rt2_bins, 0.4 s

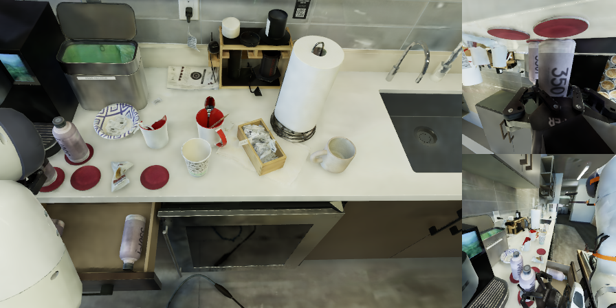R 474 320 310, 96 -26 -3, 26 97 -1, 65. Camera 13 -203 1047, 56 -3 -82, 2 -100 5

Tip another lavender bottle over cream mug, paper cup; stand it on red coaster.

0 131 128 116 128 128 128 183
